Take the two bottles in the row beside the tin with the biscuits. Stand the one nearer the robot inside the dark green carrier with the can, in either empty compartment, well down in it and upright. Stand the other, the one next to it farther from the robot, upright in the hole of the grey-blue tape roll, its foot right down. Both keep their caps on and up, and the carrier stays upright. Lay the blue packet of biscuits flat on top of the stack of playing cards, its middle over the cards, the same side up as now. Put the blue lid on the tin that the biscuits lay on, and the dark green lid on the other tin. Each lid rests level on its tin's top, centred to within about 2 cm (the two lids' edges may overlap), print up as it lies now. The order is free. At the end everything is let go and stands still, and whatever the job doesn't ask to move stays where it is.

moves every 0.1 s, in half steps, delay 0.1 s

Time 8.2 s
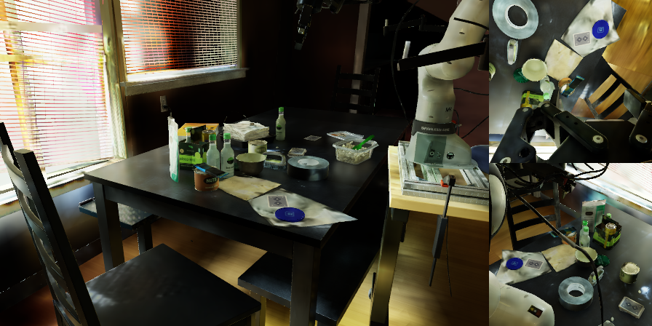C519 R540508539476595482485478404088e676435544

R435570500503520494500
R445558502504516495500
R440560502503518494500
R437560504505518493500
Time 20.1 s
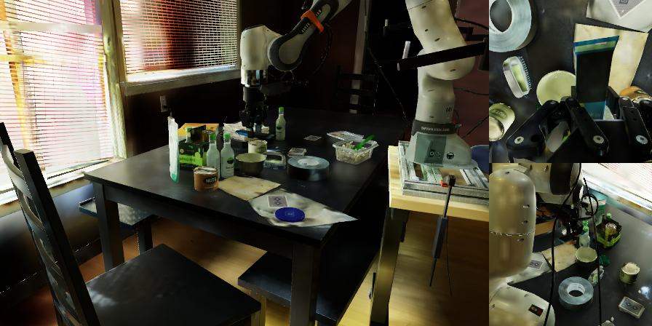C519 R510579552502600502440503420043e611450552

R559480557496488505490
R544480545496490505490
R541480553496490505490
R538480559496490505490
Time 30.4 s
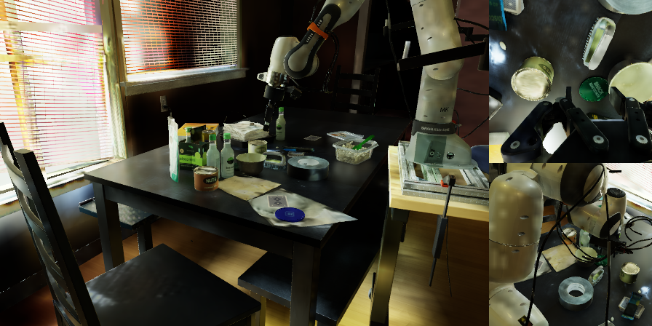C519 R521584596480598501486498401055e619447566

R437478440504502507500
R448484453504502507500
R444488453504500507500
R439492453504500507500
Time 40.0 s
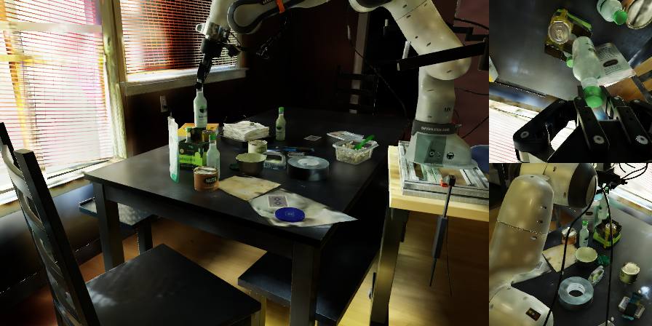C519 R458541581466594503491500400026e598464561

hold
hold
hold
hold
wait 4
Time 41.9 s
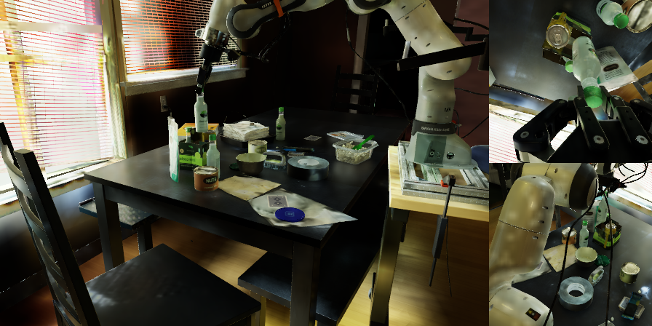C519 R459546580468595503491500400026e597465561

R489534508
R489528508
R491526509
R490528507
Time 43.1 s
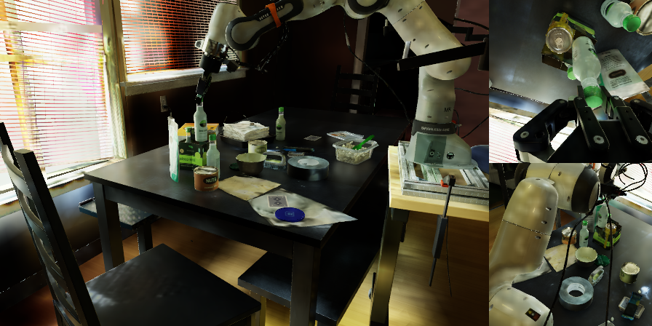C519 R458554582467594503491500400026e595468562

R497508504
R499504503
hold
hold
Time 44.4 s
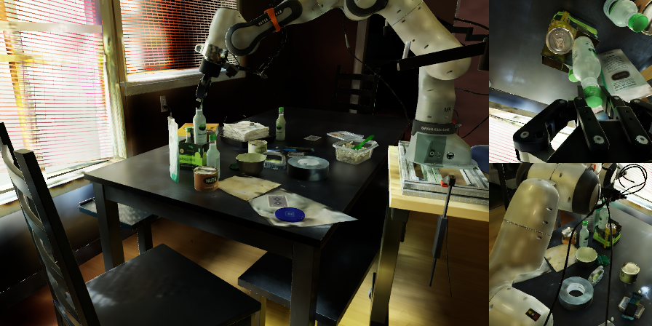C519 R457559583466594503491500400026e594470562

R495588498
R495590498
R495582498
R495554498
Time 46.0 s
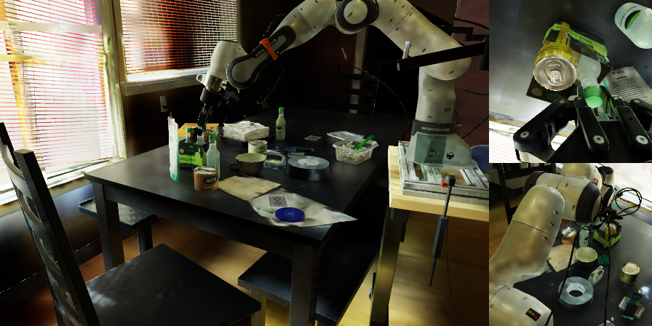C519 R457584582466594503491500400026e588480563

R499504498
R499504498
R498504496
R499504498
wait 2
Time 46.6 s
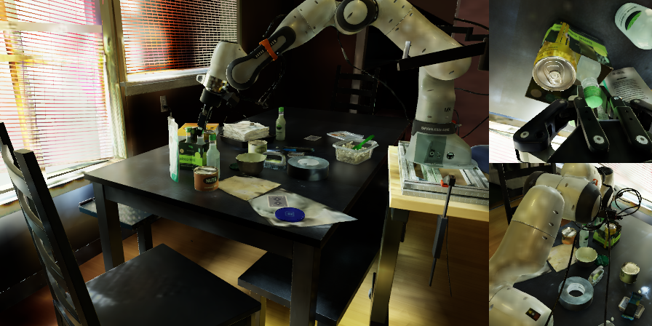C519 R457584582466594503491500400026e588481563

hold
hold
R500502500500500500516
R500502500500500500516
R500502500500500500516
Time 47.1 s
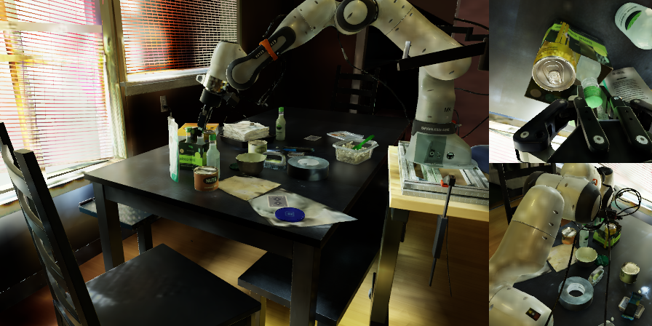C519 R457584582466594503492500400029e588481563

R500502500499500498510
hold
hold
hold
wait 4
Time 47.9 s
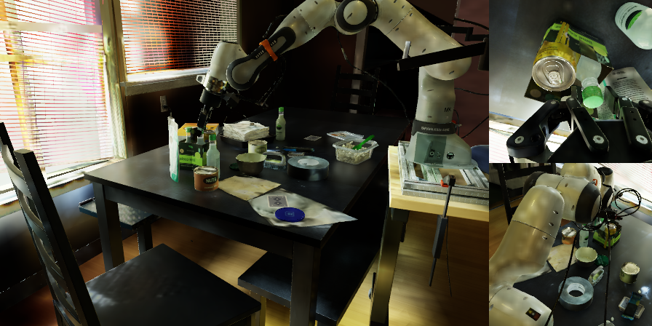C519 R457585582466594503492500400042e588481563

hold
hold
hold
hold
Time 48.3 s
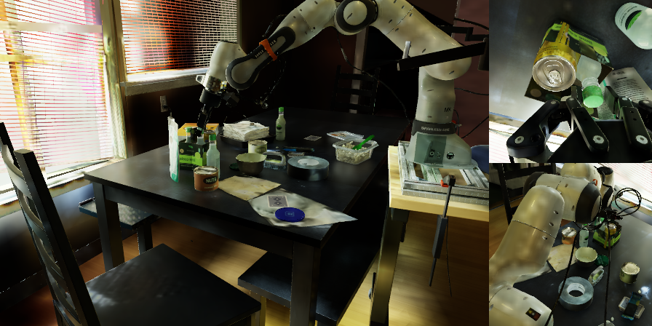C519 R457585582466594503492500400042e588481563

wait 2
R512476493
R524452490
R542418473498500488514
R564392458499500476514
R568402432498502470511
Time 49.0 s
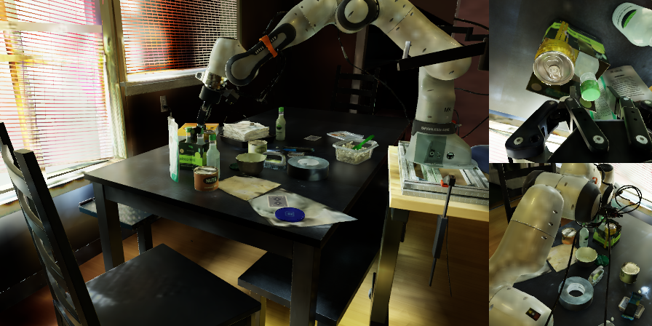C519 R458580581469595502492500400049e589479562

R562426416499502471500
R551458412500504475500
R536484436501504481500
R530508457502504487500
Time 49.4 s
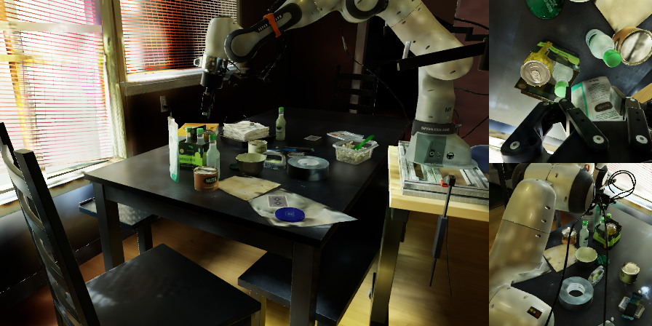C519 R465569569482598500493499400056e592472558

R527518474503506489500
R525522483503506492500
R523524483503506494500
R520524483503504494500
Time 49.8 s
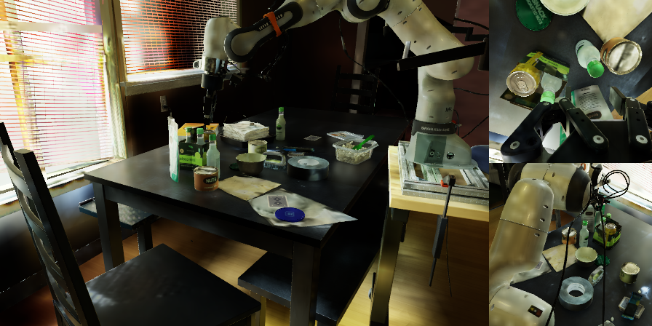C519 R468571564487599499493498400056e592472556

R519520485504504495500
R518518486504504495500
R519514488504504495500
R519514488504504495500
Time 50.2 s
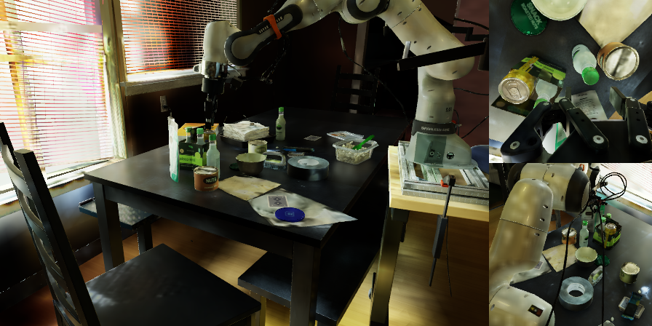C519 R469574561490599499493498400056e591473555

R518514491504504495500
R515510494505504497500
R512506498505504497500
R512504501504506498500
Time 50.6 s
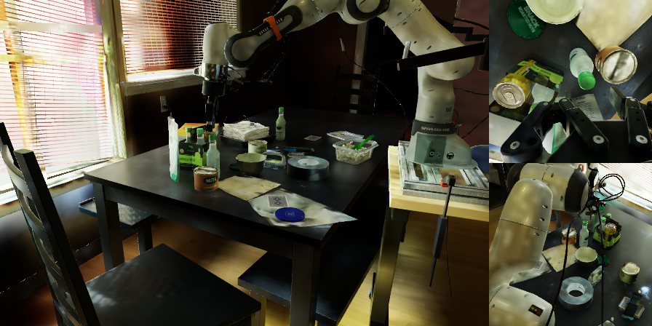C519 R470575560491600499493498400056e591473555

R512502501504506498500
R510502502504504500500
R510502502504504500500
R510500502
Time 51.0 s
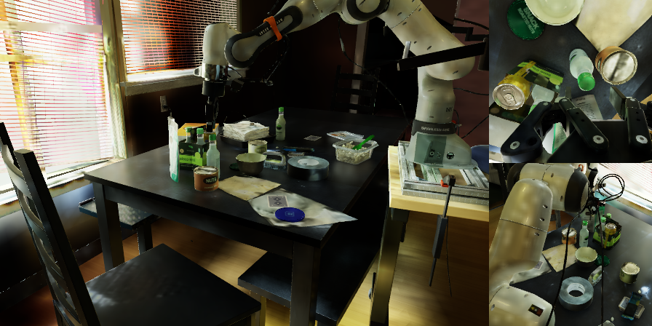C519 R471576559492600499493499400056e591473555

R507498501
R505496502
R504494503
R501492502
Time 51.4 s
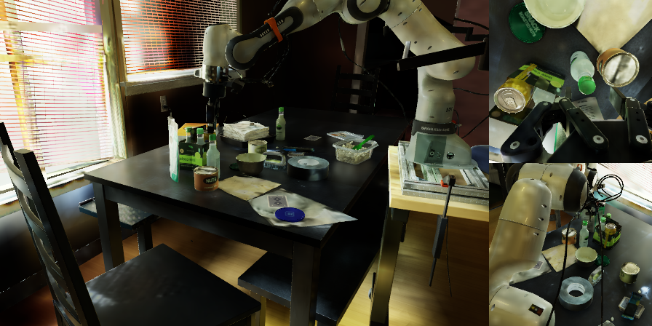C519 R472576559492600501491500400056e591473554

R501494502
hold
hold
hold
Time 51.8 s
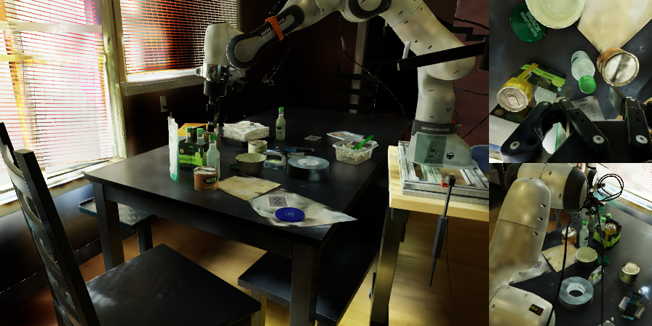C519 R472575560491600501491500400056e592472554

hold
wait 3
R497516499
R496528500
R496536500
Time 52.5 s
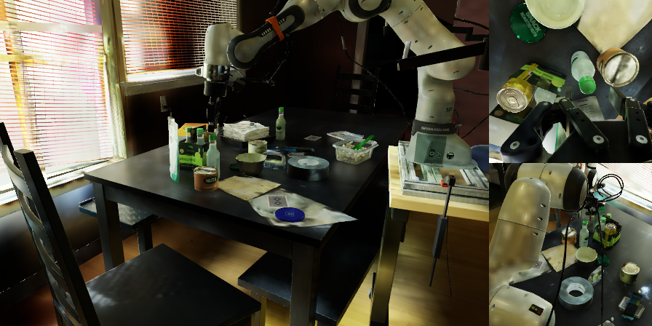C519 R472576560491600501491500400056e592472554

R494538501
R492538502
R490534503
R490532503
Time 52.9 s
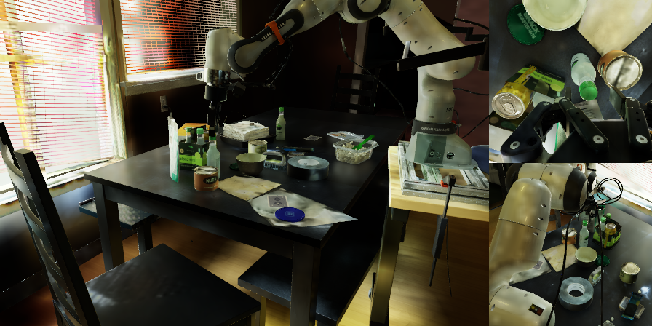C519 R473580560492600501491500400056e591473554

R490530503
R490528503
R490524503
R490518503
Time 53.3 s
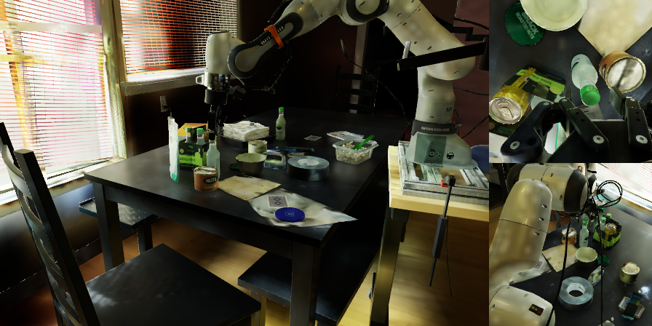C519 R473583560492600501491500400056e590474554

R490514503
R490510503
R490510503
R489508501500500500460
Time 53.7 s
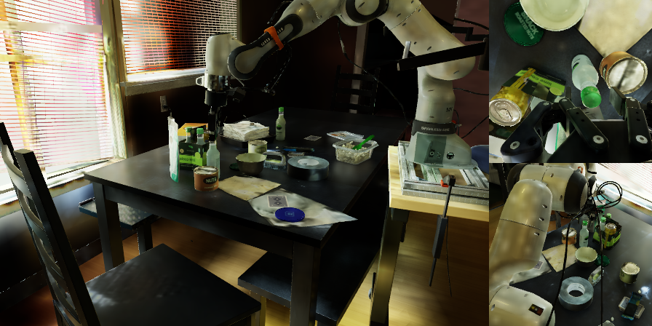C519 R473584560492600501491500400056e590475554

R489506501500500500460
R489504501500500500460
R494502501500500500460
R497500499500500500467
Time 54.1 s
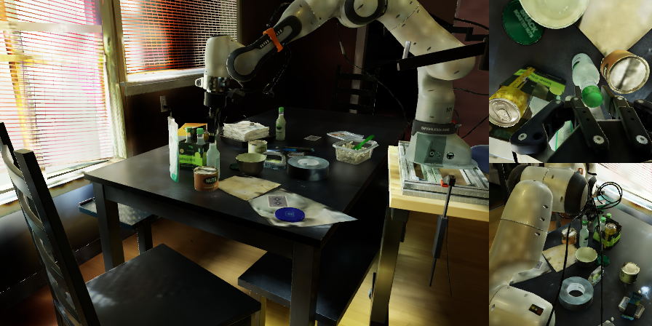C519 R471585560491600501491500400029e589476554

R500498500499500498474
R502498499499500498474
R502498499499500498474
hold
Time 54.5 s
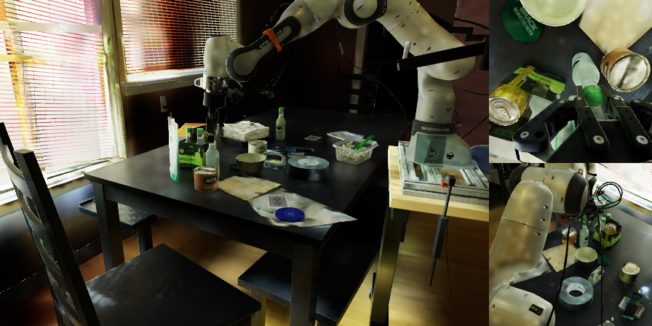C519 R471585560491600501491500400026e589476554

R504498500
R504498500
R504498500
hold
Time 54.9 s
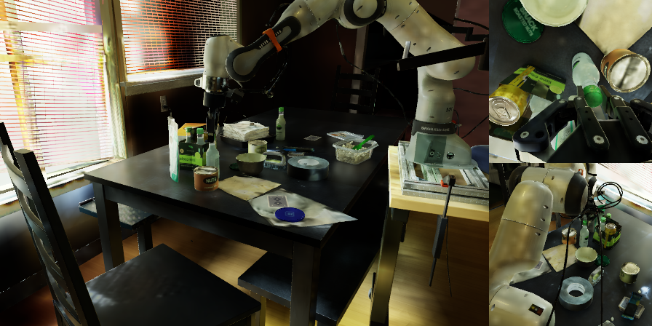C519 R471585560491600501491500400026e589476554

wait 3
R519474501
R533452503
R557414506500502500490
R581382507500504500490
R604362509500506500490
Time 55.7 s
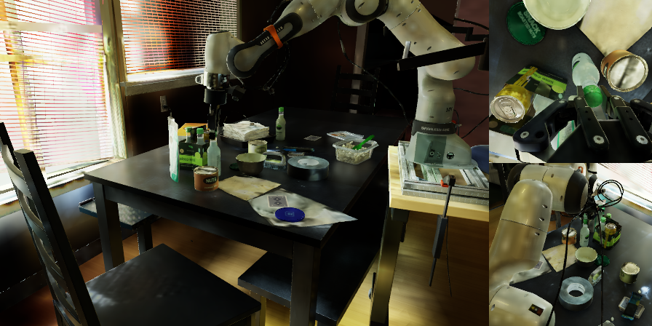C519 R473580561492600501491500400026e591473554

R592392504
R601396503498508501490
R617408504497508499490
R634408506497510499490
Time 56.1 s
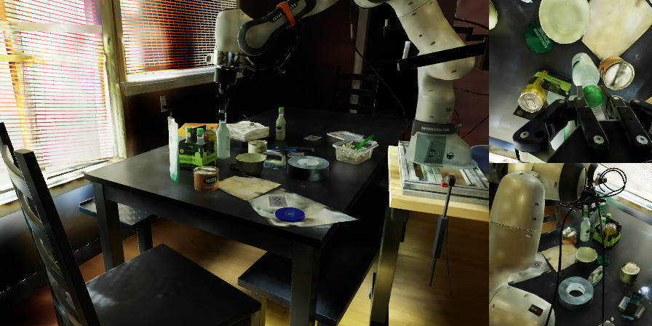C519 R482564563492600502489501401026e602459554

R639420506497510499490
R639434506496510502490
R635450504496510502490
R604470500497510504490
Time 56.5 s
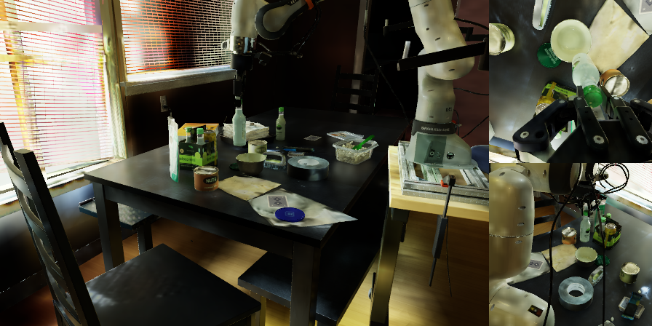C519 R497553565493600503487502401026e614448554

R599484500497508504490
R599492500497508506490
R606498503497510508490
R582496502497508508490
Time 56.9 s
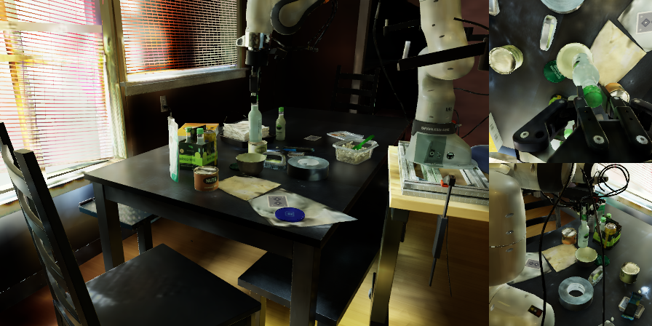C519 R511551566495600503485502401026e625442553

R587500502497508508490
R590504503497508508490
R599512504497510508490
R580508501498508510490
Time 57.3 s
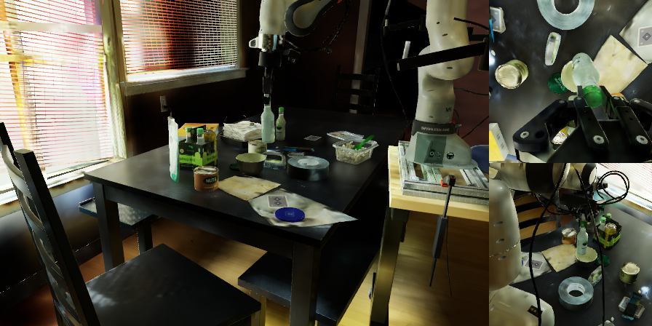C519 R522552567496600503483502402026e634438552

R582510502498508510490
R587510502498508510490
R598514505498510510490
R577508505498508510490
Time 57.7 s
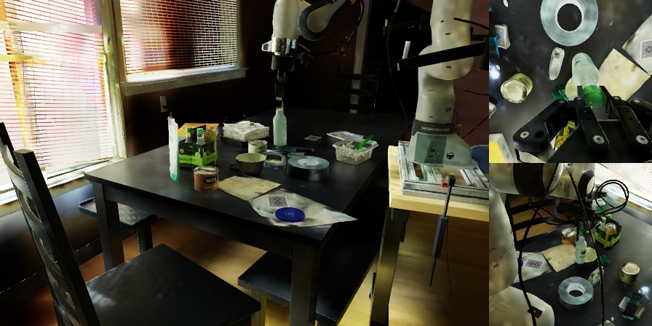C519 R533555568496600503481502402026e641436551

R580514506498508510490
R582518505498508510490
R587524506498508510490
R573520505498508510490
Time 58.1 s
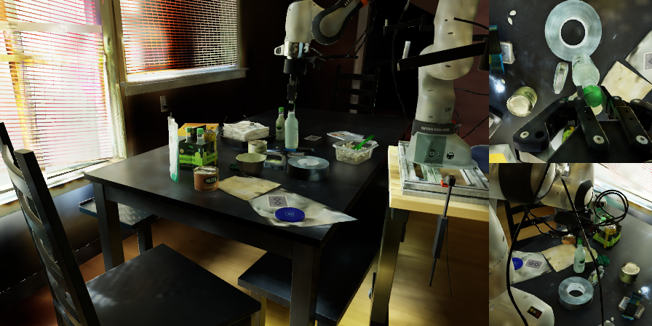C519 R544559569496600502478501402026e649434551

R564518502498506510490
R553516502500506509490
R547518503500504509490
R540516504500504509490
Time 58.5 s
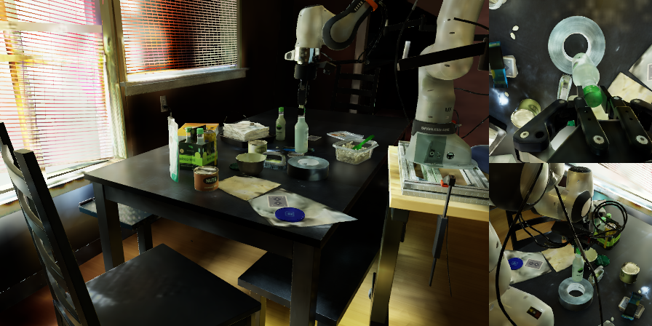C519 R553563570496600502476501403026e654434550

R534512505500504509490
R530508505500504509490
R525506505501502511490
R523506506501502511490
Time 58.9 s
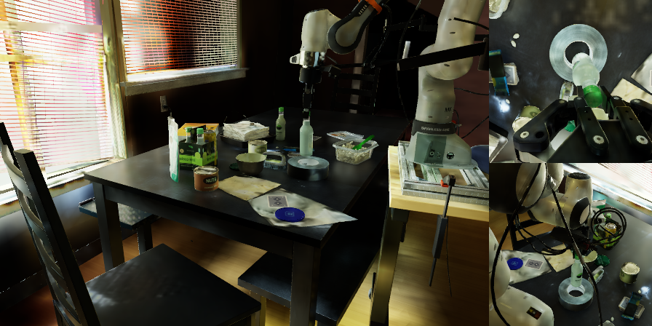C519 R557566570496600502475501403026e656433550

R523506506500502509490
R523506506500502509490
R519502506502502508490
R514498504502500508490
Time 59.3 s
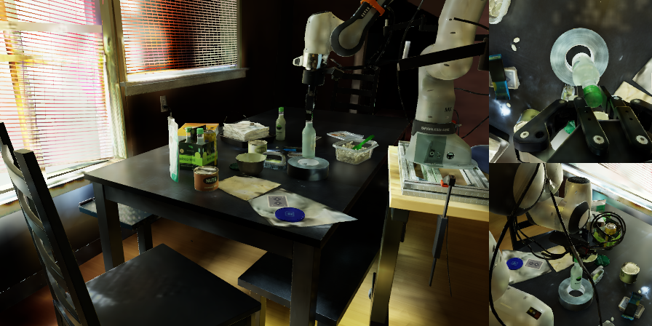C519 R559567570496600502474500403026e657433550

R509494504502500508490
R506494503502500508490
R506494503502500508490
R506494503502500508490
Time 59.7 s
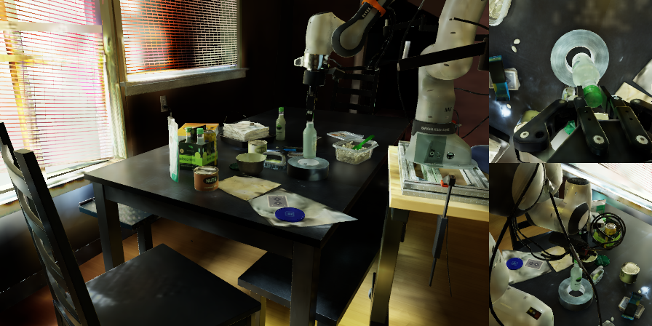C519 R560568570495600502474500403026e658433550

R506496503502500508490
R506496503
R504496503
hold
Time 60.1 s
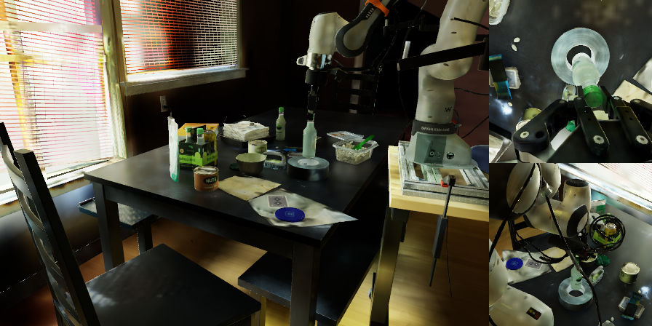C519 R561567571492600502474500404026e660433549

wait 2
R496504502
R498504501
R498504501
R497504499
R497504499
R497504499
R497504499
R498504501
R496502502
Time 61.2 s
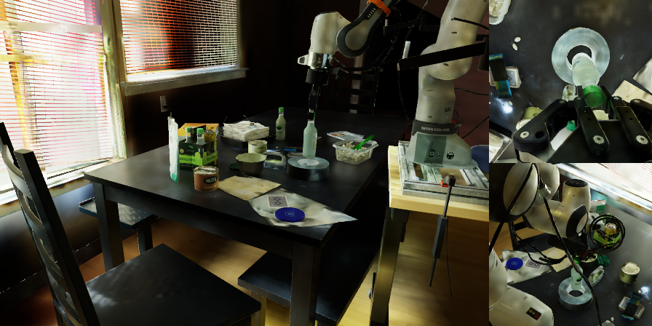C519 R561567571491600503474500403026e661433549

hold
hold
R496498500
R496498500
hold
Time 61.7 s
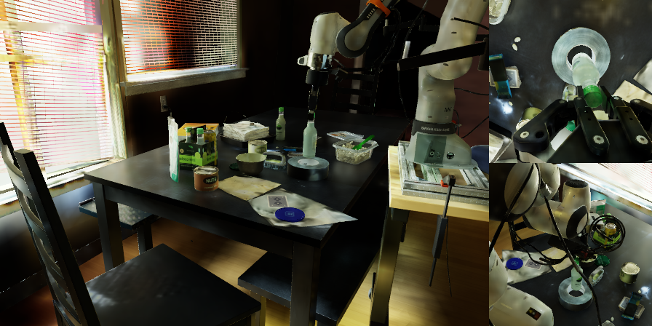C519 R561567571491600503474500403026e660433549

hold
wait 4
R500522500
R500544500
R500542500
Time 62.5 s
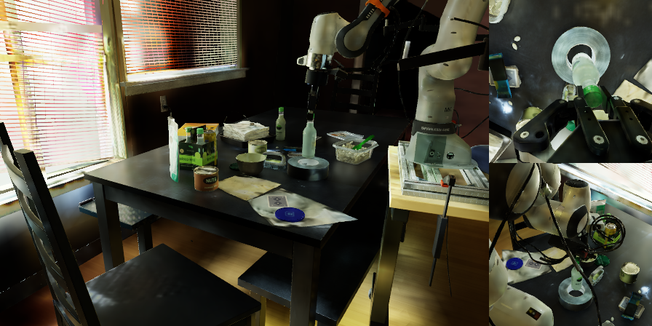C519 R560568571491600503474500403026e659433550

R502552499
R502552499
R502550499
R504540500
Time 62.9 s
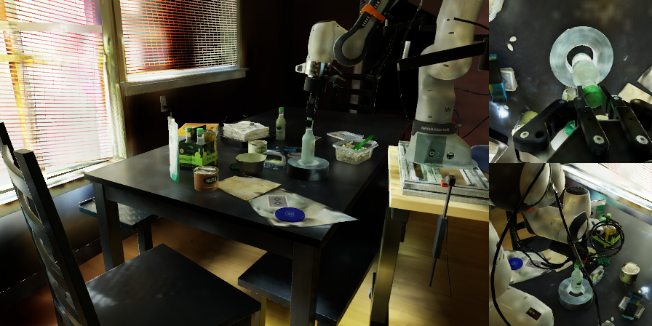C519 R560575571492600502475500403026e652434551

R506534499
R509528500
R509524500
R509522500
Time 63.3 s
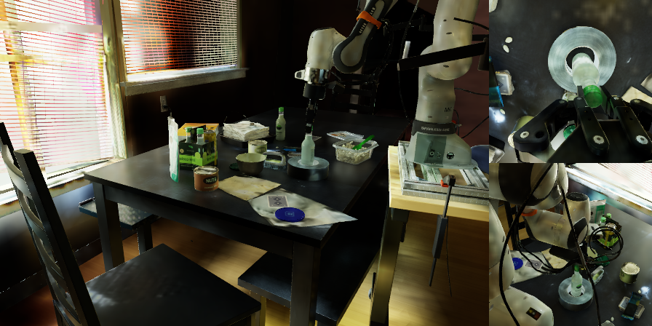C519 R560580571492600502475500403026e647435552

R509522500
R511522499
R511520499
R511514499
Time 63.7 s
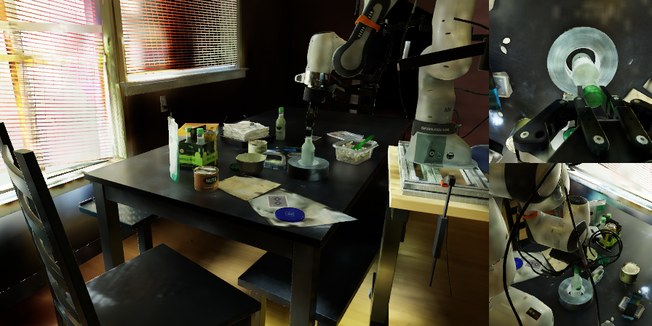C519 R560583571492600502475500403026e644435552

R509508500
R507504501
R507502501
R507500501500502500530
